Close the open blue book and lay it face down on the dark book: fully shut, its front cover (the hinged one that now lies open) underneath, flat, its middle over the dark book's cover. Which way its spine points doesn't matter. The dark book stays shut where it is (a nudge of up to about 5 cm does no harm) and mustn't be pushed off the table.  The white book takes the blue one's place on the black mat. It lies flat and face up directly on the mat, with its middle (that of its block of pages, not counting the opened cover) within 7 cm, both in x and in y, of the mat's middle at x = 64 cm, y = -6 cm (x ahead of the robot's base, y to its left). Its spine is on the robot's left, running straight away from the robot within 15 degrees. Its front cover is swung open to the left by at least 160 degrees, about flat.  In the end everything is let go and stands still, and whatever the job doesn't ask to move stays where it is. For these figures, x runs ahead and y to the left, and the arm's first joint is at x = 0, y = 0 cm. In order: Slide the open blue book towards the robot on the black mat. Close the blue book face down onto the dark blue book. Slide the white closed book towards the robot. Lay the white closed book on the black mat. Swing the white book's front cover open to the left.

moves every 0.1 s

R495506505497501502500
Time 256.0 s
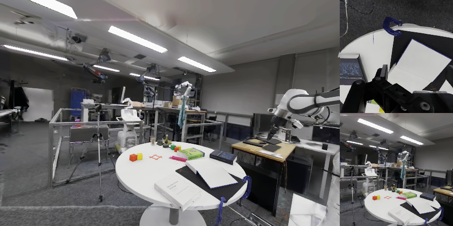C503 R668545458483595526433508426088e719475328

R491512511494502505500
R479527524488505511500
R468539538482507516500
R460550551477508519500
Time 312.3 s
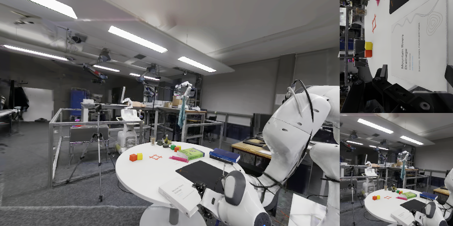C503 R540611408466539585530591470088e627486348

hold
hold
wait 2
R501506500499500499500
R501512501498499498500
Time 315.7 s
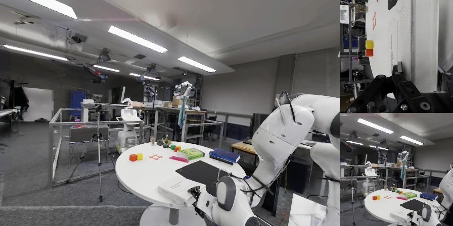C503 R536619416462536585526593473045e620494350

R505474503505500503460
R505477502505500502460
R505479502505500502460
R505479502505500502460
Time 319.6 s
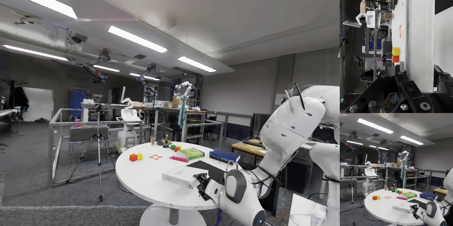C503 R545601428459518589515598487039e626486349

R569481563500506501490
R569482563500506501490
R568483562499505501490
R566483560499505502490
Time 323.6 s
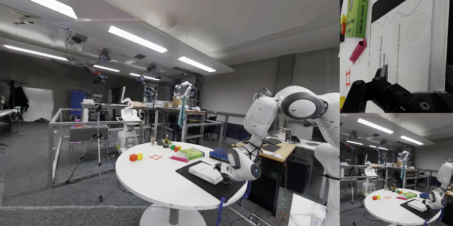C503 R596621475478555580543580457088e628482381

R513503490495504499500
R511503491496504499500
R510504493496503499500
R510507494497502498500
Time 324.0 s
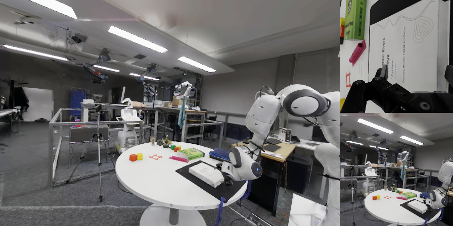C503 R597620473479557580541579454088e630481381

R507508497498501498500
R504507499
R500506500
R498505500
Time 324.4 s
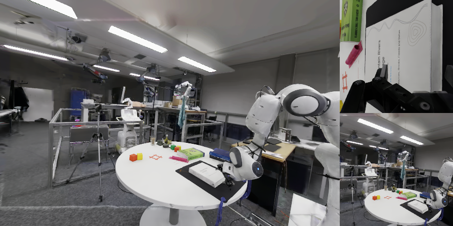C503 R599621473481558579542578453088e631480381

R498504500
R498503501
R499503502
R499503502
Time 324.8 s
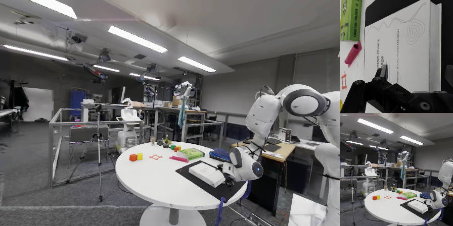C503 R599621472481559579542577453088e631480381

R499502503
R498501502
R498500502
hold
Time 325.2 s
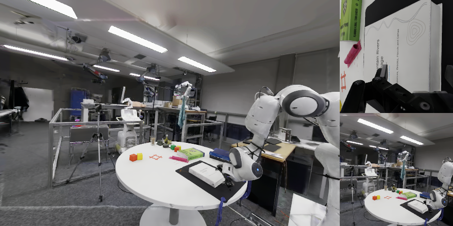C503 R599622473481558579542577453088e630481381

hold
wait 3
R505500503500501501500
R510499507
R521498517502503502500
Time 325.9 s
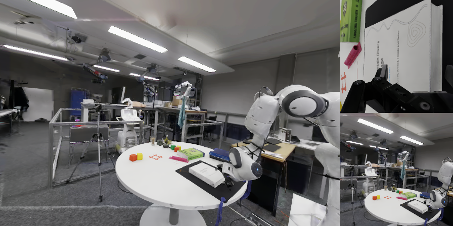C503 R600622474482558579542578453088e630481382

R531497525503503502500
R535496531504503502500
R535495533504502502500
R525494529504501502500e507499518
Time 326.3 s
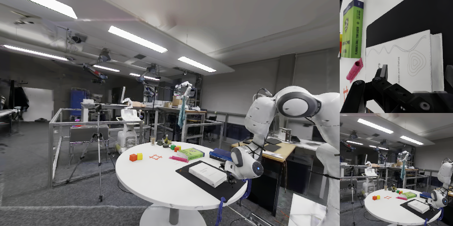C503 R610621483486556582539579452088e631482386

R515495524503500502500e507499516
R503495517502498502500
R494495512502497502500
R490494508501496502500
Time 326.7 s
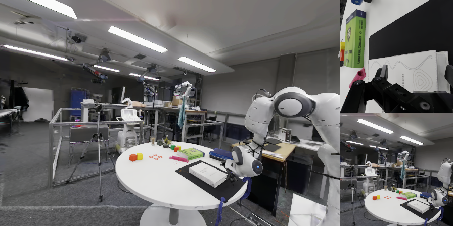C503 R613620489487555583537580453088e632482390

R490494505501496501500
R492493503501497501500
R494492502500497501500
R494489503
R494485503
R492480505
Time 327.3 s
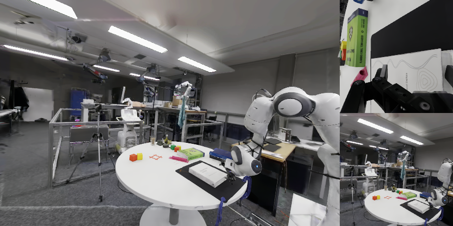C503 R612620489486554583537580453088e632482390

R491476506500497501500
R488473508501497501500
R485471509502497501500e519484500
R480472505504498501491e515486496
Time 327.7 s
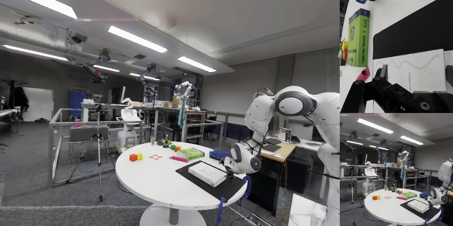C503 R611617491486555583537580453086e634481390

R476474500506499501491
R471474490507496494481
R468474482508491486487
R467472473507484474478
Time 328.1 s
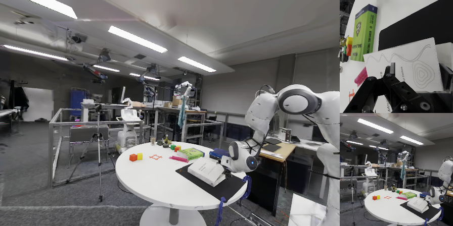C503 R605613488488552584546578458066e634479387

R468469469506479465487
R470468465504476458479
R473469465503476458488
R481476472501481468491e520481481
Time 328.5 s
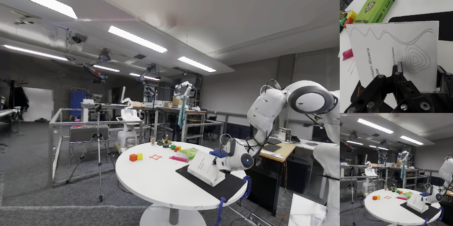C503 R595606480491553584580554474045e634477377

R482478470501480467491e522481485
R483480467500477464493
R481482461501473460493
R481484457501470458500
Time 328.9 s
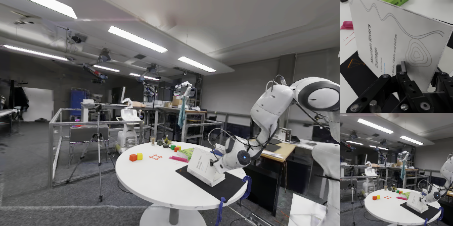C503 R587602472491555583598521496035e637474373

R481491455503469457500
R482498456504468457500
R482506459506469456508
R482512463509470456508
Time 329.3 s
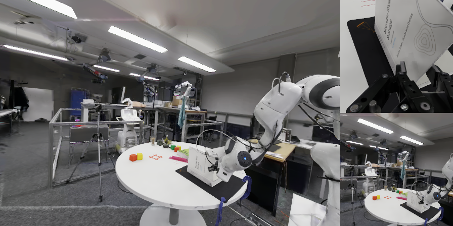C503 R579603459489558581593478529040e638473367

R479520469511471455512
R476528474512471454507e470526478
R474535480512473455512e463535479
R473539486512475456508
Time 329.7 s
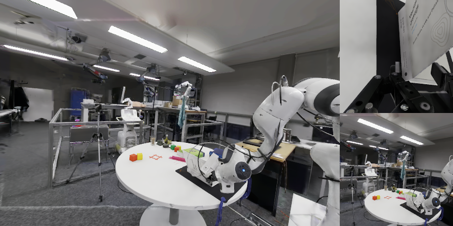C503 R572611449490556582562439549055e631479361

R478538491510480463510
R482534494508485469505
R489520493506490478500
R493507490505494485500
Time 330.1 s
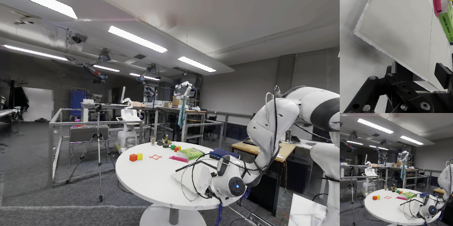C503 R568621445494554584533422553063e623488357

R497494487504496492500
R500485484503498495500
R502483485502499497500
R504482485
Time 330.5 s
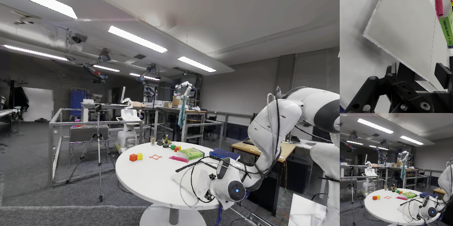C503 R566621442494553585529420552063e623489356

R506484489
R508486493
R509487495
R509488496
